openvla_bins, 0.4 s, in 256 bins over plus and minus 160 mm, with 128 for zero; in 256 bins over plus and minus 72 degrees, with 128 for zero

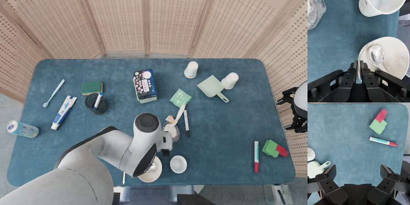R 475 46 607, -1 36 93, 2 93 -36, 85. L -22 234 745, -1 54 84, 1 84 -54, 5. Camera 856, 1 -36 -93

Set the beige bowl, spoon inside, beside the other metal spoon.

128 128 128 128 128 128 254 128 129 132 128 128 128 1
